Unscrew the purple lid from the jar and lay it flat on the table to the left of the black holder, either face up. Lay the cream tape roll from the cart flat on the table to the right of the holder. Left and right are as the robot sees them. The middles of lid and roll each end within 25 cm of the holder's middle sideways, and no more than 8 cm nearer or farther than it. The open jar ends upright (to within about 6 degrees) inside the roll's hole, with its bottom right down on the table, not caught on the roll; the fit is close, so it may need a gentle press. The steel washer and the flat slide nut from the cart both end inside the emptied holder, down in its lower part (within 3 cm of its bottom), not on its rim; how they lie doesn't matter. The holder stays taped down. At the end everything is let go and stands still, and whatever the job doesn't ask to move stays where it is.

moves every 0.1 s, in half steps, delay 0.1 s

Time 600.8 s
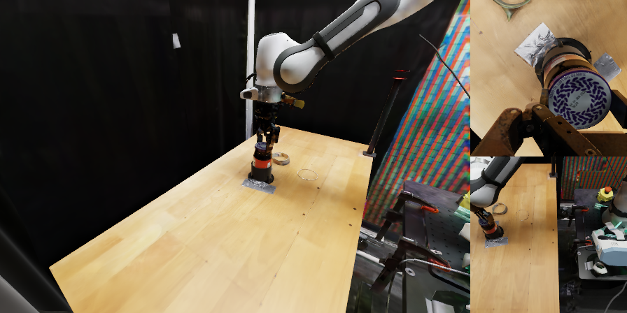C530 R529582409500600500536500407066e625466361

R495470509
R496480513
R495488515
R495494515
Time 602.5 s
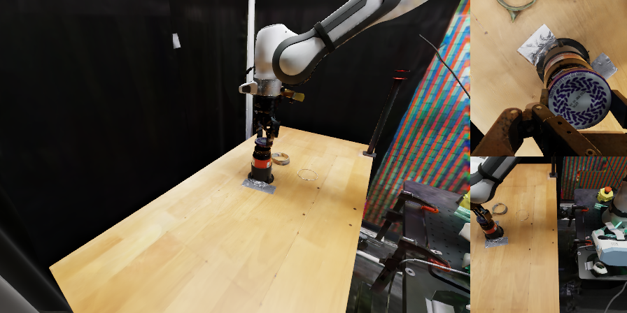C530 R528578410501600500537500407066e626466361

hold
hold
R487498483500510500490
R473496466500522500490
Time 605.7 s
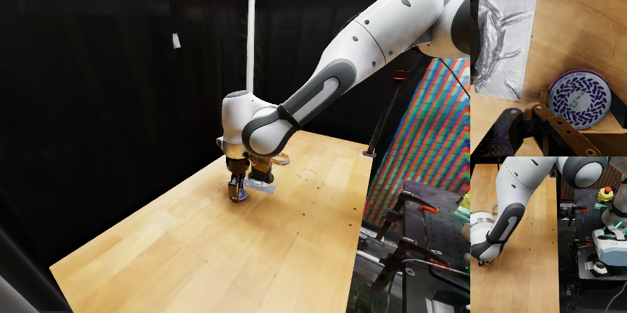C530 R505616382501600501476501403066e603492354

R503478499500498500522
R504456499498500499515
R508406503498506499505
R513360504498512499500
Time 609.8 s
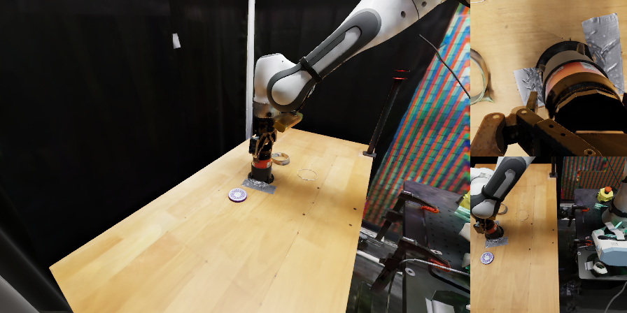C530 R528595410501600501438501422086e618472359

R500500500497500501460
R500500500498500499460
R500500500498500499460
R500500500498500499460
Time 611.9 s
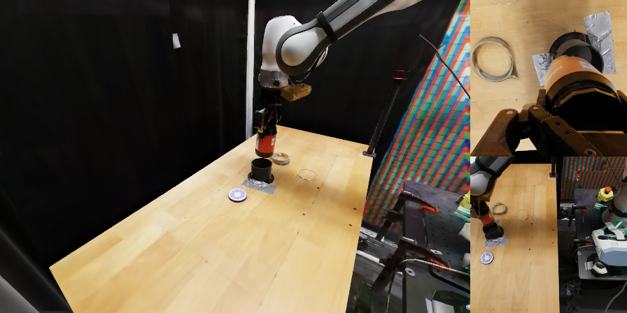C530 R533573417496600503437500423071e628461356

R613492611522496528490
R606490601522496528490
R583504574519496525490
R559520556516496522490
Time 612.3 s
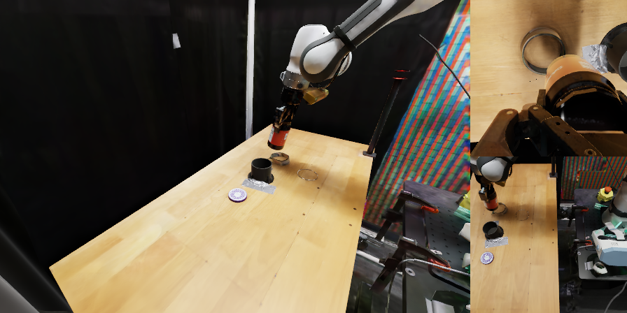C530 R550576435485598512436499423071e636457359

R530532529511496516490
R508540513509496511490
R489532507508496509490
R478524508508496509490
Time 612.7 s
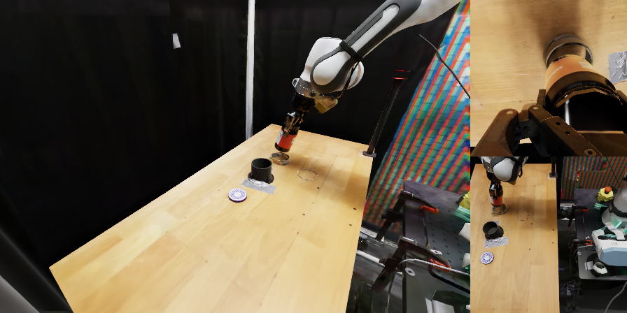C530 R558583439480597515436499423071e638457361

R477508511508496509490
R480494515508496507490
R484486516506496506490
R484480516506496506490
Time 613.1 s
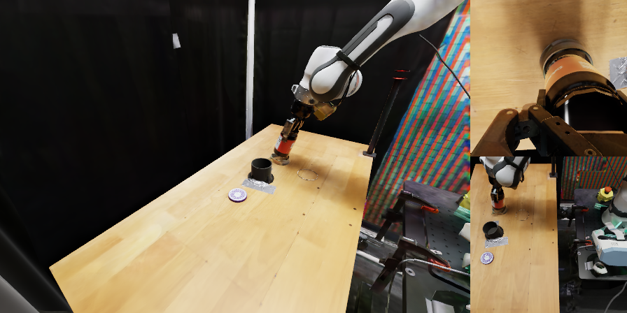C530 R557587438479597515437499423071e636458362

R484480516506496506490
R484480516506496506490
R485482512504498506490
R489486509
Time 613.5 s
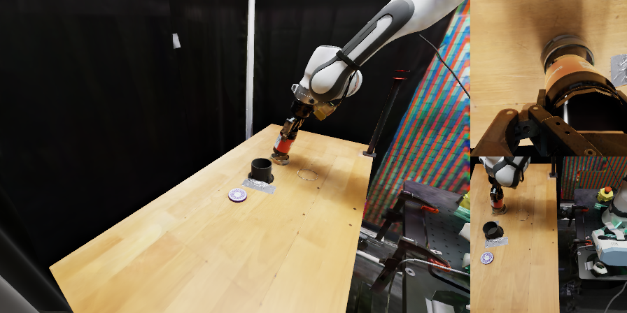C530 R557587440477596517438499422071e636458362

R492488506
R495492503
R498496499
hold
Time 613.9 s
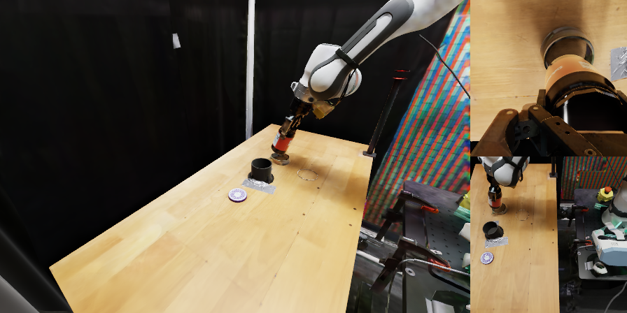C530 R555585441476595518438499422071e636458362

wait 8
R503514499
R505528497
R505536497
R503544499
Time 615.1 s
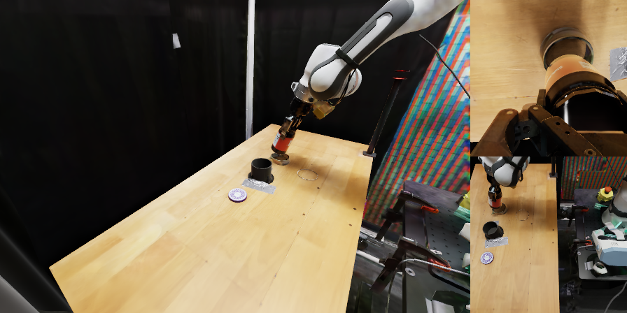C530 R556586440476596517438498422071e636458362

R502538501
R502530501
R505520497
R508514496
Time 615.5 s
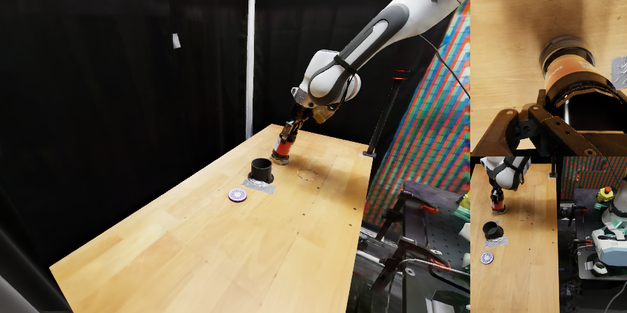C530 R557590439477596516437498422071e635460363

R511510493
R511508491
R511506493499498497490
R508502494497498495490
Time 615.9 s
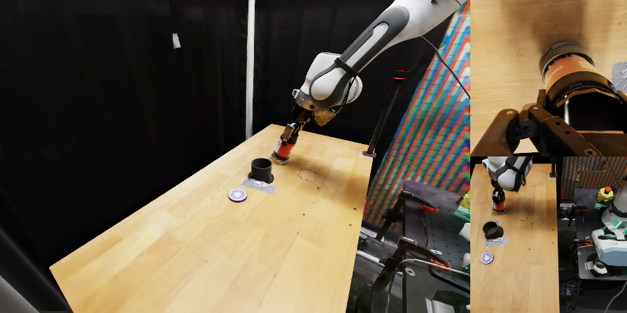C530 R558592438477596516437498422071e635460364

R505500497492498491490
R502500501489498488490
R495500509488498485490
R492502516489498484490
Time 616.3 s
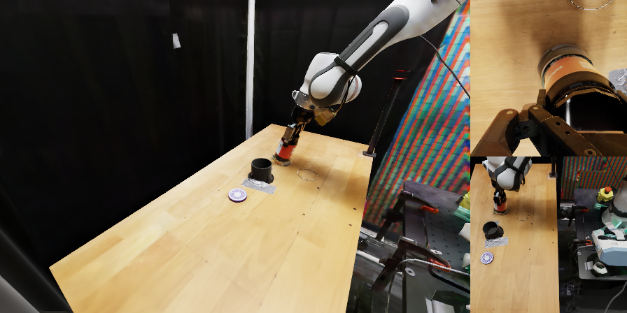C530 R558592436480597512438496422071e635460364

R493508521492500487490
R493518521496500488490
R491524522496500486490
R491528522493500483490
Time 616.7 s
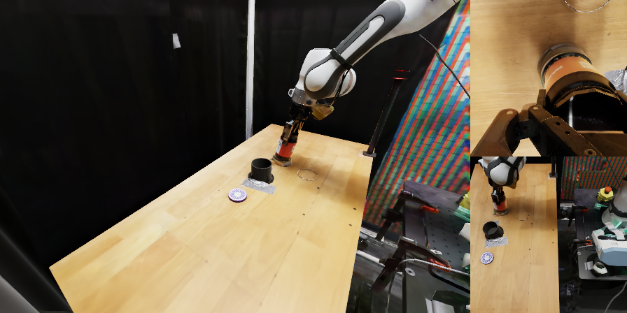C530 R558591436484599506439495421071e635461364

R481526525492502474490
R474522527491504465490
R472522527497506465490
R471524524502506469490
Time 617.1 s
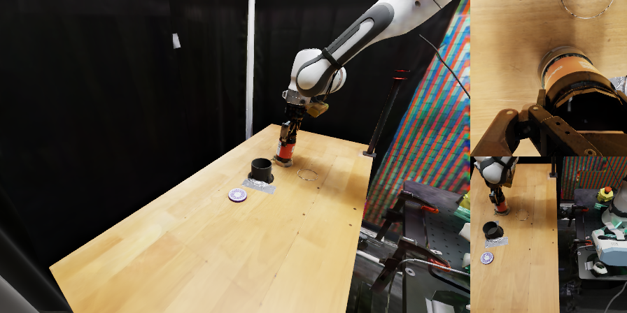C530 R557592437494600499439496421071e631464366

R480528523505504478490
R491528520505504485490
R499526521506504489490
R506522521506504489490
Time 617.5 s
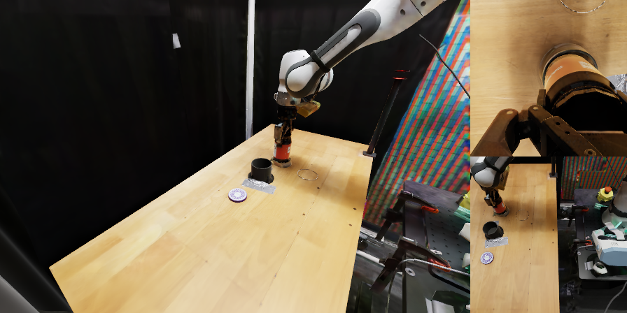C530 R553594437501600498439499421071e627469367

R506520519505504491490
R503520516505504491490
R501520515505504491490
R501522515505504491490
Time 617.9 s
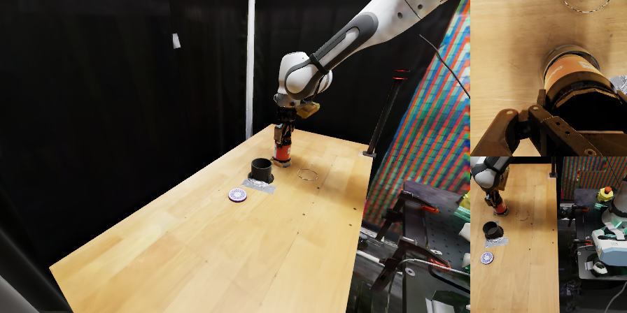C530 R554595438501600498439500421071e626470368

R501520515505504491490
R501518515505504491490
R502518513505504491490
R504518514505504491490
R504518514505504491490
R504518514505504491490
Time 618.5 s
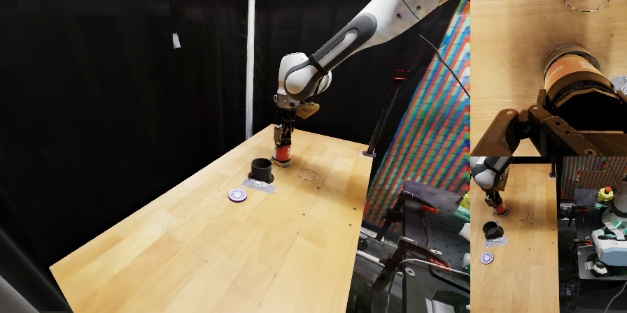C530 R554596438502600498438500421071e626470368

R502518513504502493490
R503516511504502495490
R503514509
R506514506
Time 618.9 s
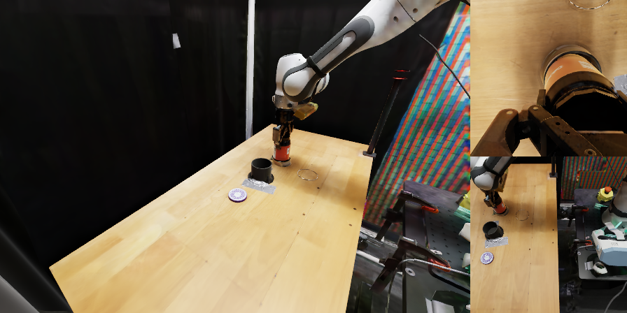C530 R553596440505600501437503422071e624472368

R506514500
R505514497
R506514496
R506512496
R506512496
R506512496
R506512496
R506512496
R506512496
R506512496500500500517
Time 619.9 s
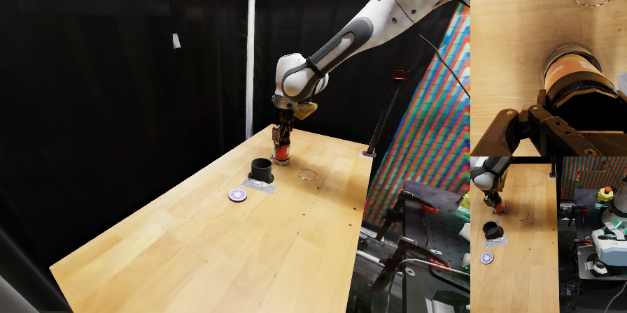C530 R553596440505600501437504422071e624472368

R506512496500500500517
R506506496500500500517
R504496495500500500510
R512478483
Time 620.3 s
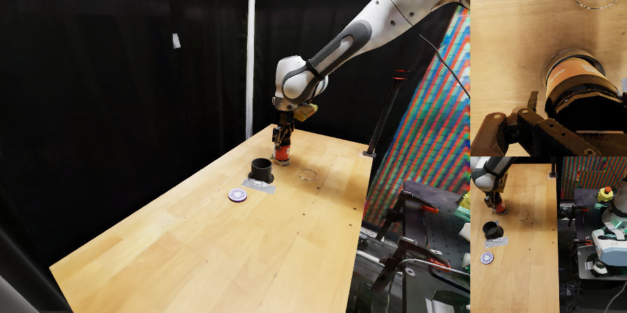C530 R554598440506600501437504422087e624473368

R522466472
R549454449
R573444425
R583444389496496499500
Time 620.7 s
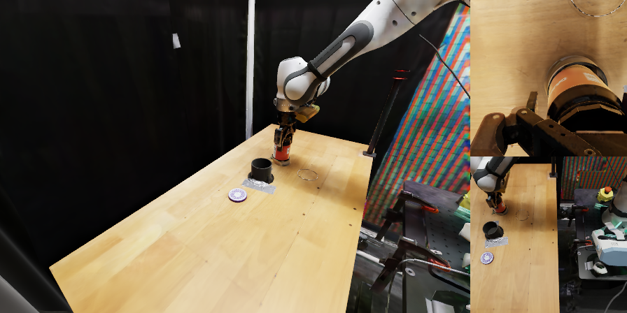C530 R557598439507600501437505422087e625471367

R586446356492494493500
R569460318486490485500
R556472295482488477500
R546482279478486472500
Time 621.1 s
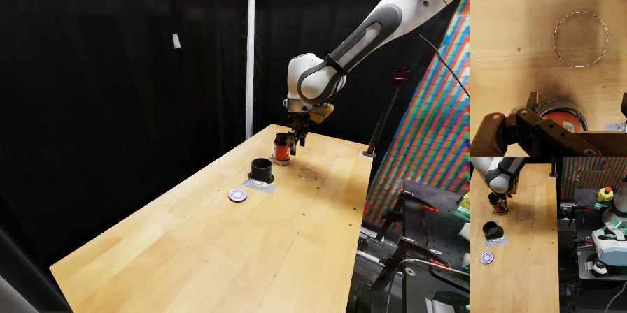C530 R568596418515599495440506420087e629462359

R541486275477484469500
R542488280475484466500
R542488286475484466500
R542490291475484466500
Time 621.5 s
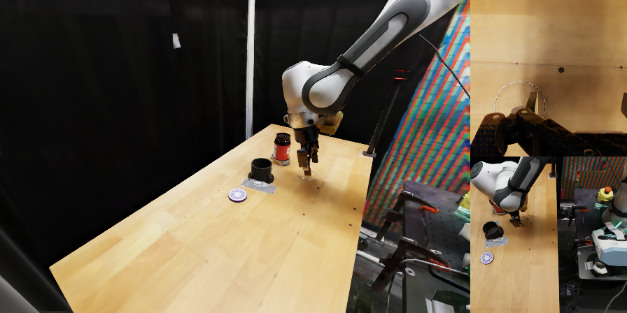C530 R572597386534593485448506415087e628459351

R540490292475484468500
R538494291475486468500
R534498290473486468500
R542508303474488470500
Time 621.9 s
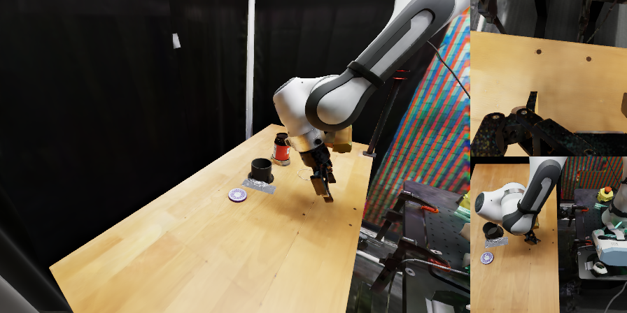C530 R577598357552583480457505410087e624460345

R551516317475490473500
R564524346480494479500
R577530370482498484500
R583530401487500489500
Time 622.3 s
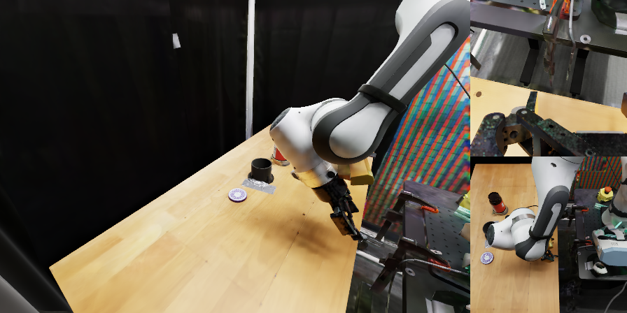C530 R585604333565573477464503407087e619463341

R583530422491502497500
R575526441493504502500
R567520451494504504500
R552512458496504505500
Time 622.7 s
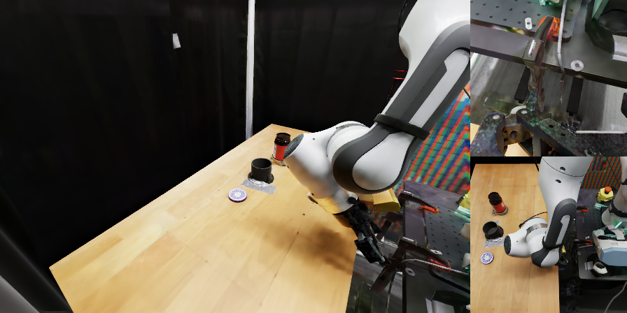C530 R596610326568569476464502407087e617465340

R539504465496504507500
R522496472496504507500
R511488474496504507500
R503484478496504507500
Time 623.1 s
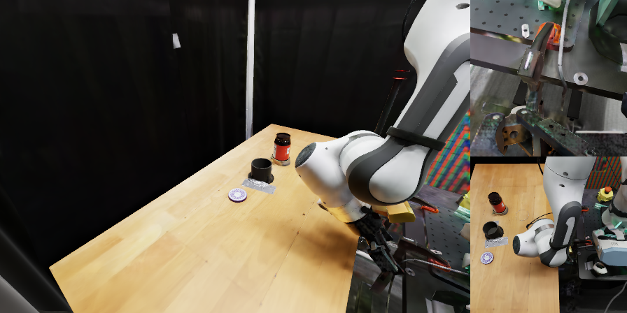C530 R602613324568569476464502407087e617465340

R501482479496504507500
R501482479496502507500
R501482479496502507500
R501482484496502507500
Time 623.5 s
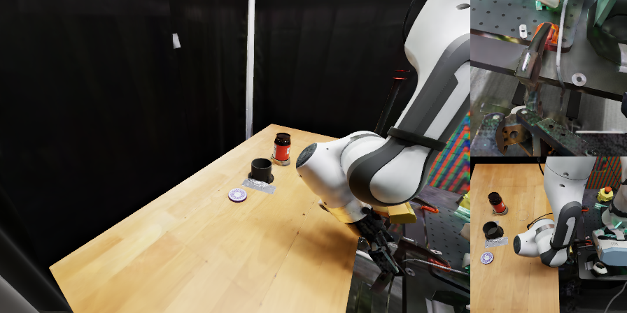C530 R601613323568569475463502407087e618464340

R503484491
R503488497
R502494501
hold
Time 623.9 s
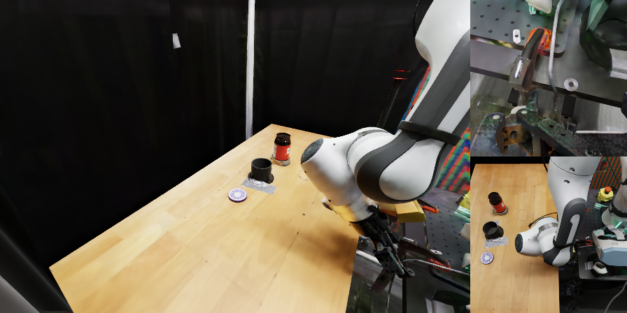C530 R602611321566571474463500407087e620462339

hold
R499506502
R498506499
R498504499
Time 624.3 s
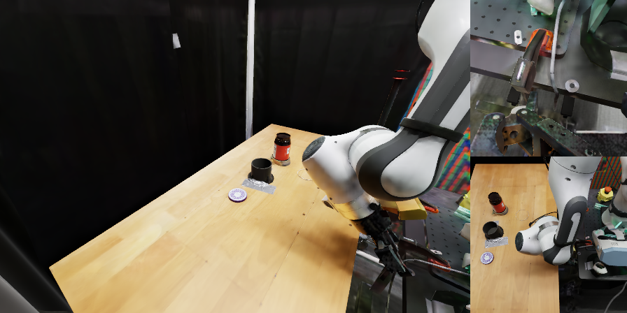C530 R602610321565571473463499407087e621461339

R499504497
R499506497
R498506499
R498504499
R497504501
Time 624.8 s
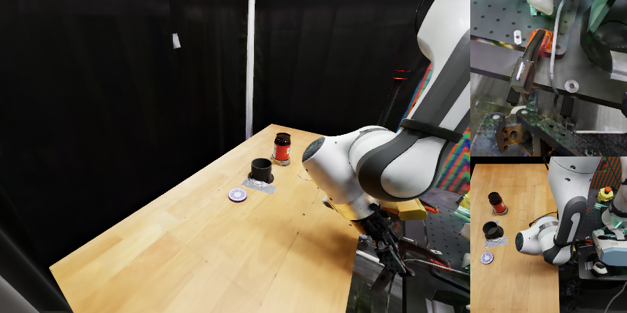C530 R602611321565571473463499407087e621461339

R496502501
R496500501
R493500502
R496500501
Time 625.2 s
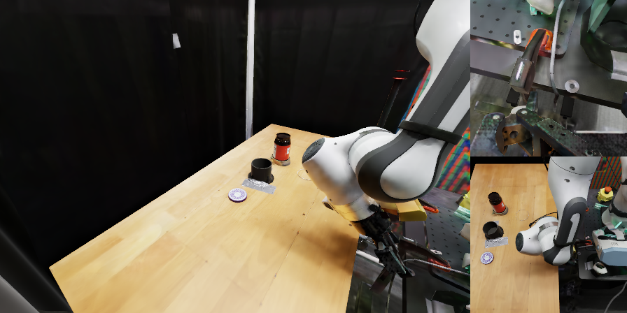C530 R602611321565571473463499407087e620462339

hold
hold
hold
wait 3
R502498501501500498460
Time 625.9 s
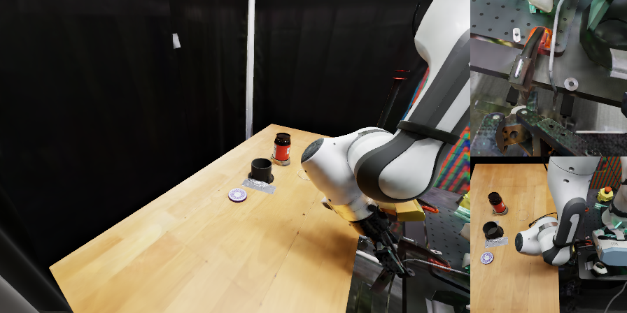C530 R602611321565571473463499407087e620462339

R502498501501500498460
R502496501501500498460
R502496501501500498460
R512504496501500498470
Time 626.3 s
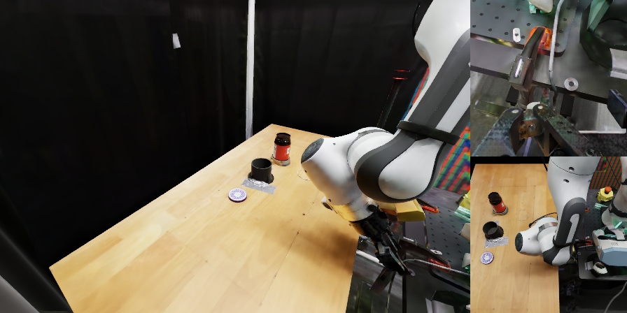C530 R602611321565571473463499407059e620462339

R524512491503500499480
R536518487503500499490
R544524481
R542524482
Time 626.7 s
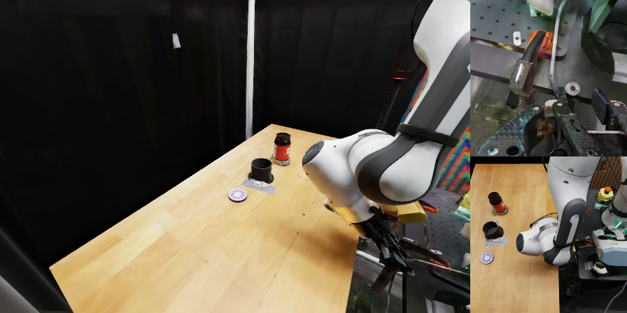C530 R604612320567569473463499407033e619463339

R535520484
R523514489
R513508492
R506510494
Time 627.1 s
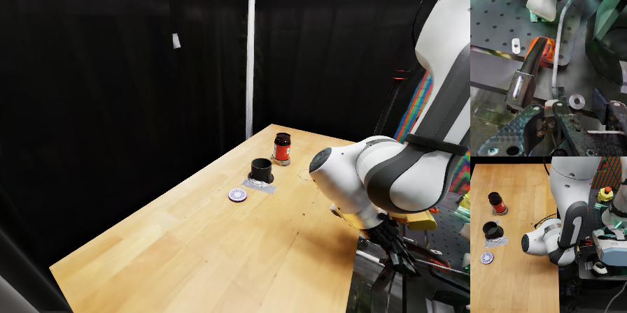C530 R608614319567569473463500407033e619463339

R506516494
R506520494
R509522492
R508518494
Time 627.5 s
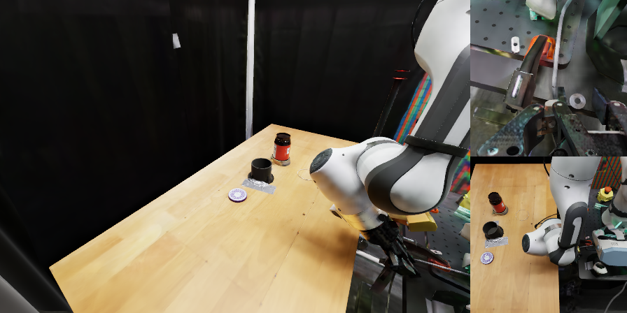C530 R608616319567569473463500407033e618464339

R506514494
R504510495
R504508495
R502506494
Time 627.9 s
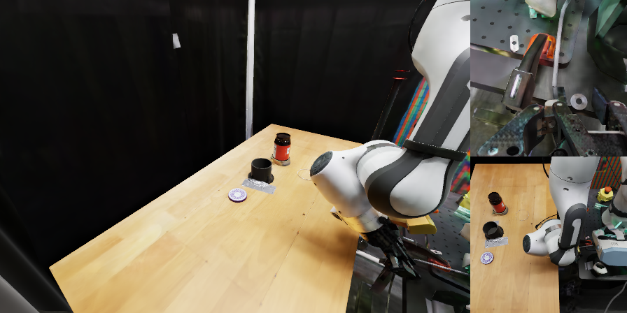C530 R609617319567569473463500407033e618464340

R502506494
R502506494
R502506494
R502506494
R504506495
R503506497
R503506497
R503506497
R503506497
R503506497
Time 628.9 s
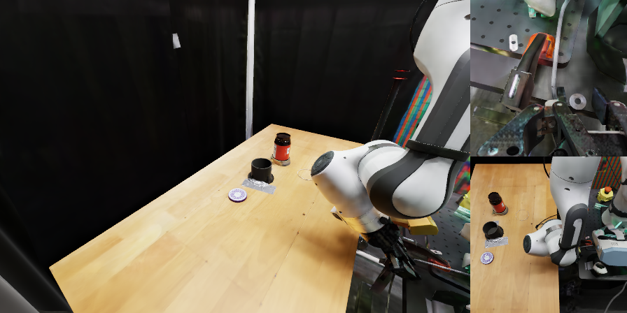C530 R609617318567570473463500407033e618464339

R503506497
R503506497
R503506497502500501466
R503506497502500501466
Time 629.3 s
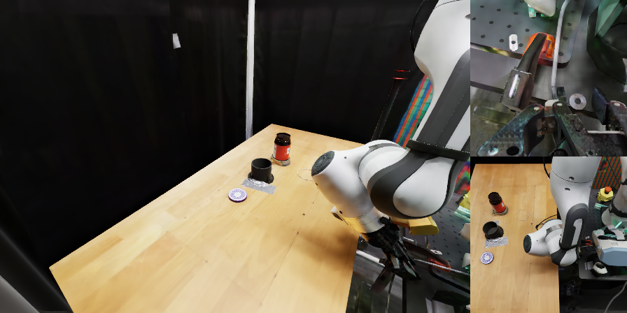C530 R609617318566570473463500407032e618464339

R504506499502500501469
R506502502502500501479
R506502502502500501483
R506502502502500501483
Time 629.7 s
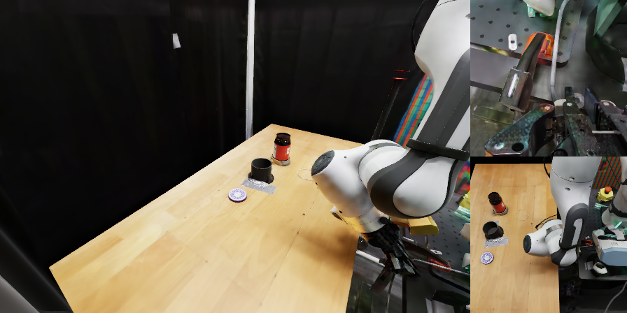C530 R609617318566570473463500407017e618464339

R506502502502500501483
R506502502
R506502502
R506502502
R506502502
R504492501
R504482501
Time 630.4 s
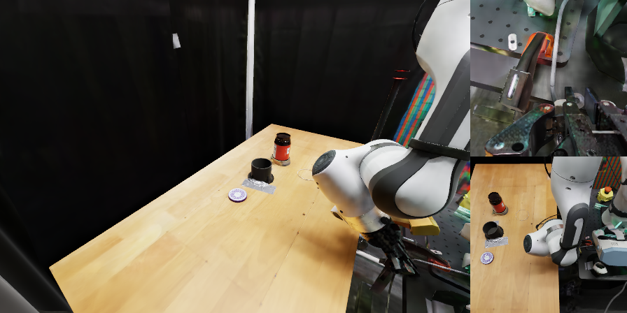C530 R609617318566570473463500407017e618464339

R494478504
R481474506
R452460518
R427448528
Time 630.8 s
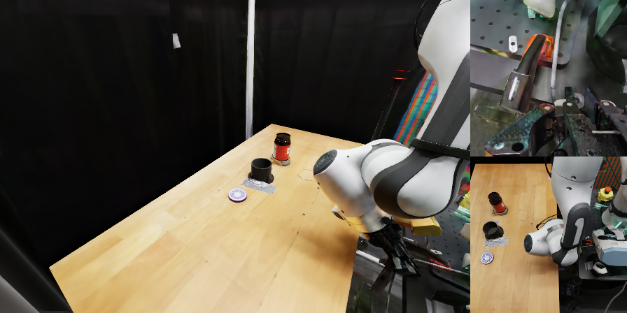C530 R609616318566571474463500407017e619463339

R394426545
R371410558
R356402578503500499490
R352400596504500501490
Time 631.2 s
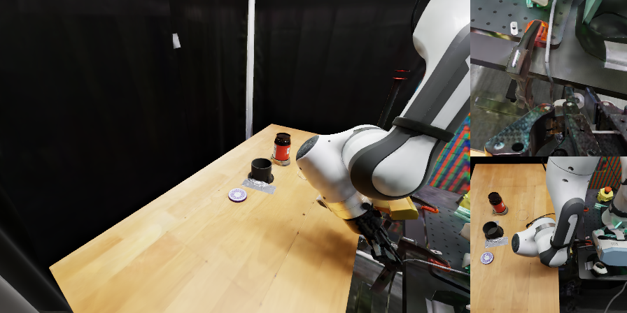C530 R592607323564572473462499408017e620462339

R360408624509504511490
R371416647515508518490
R383424668519512525490
R393426677520514528490
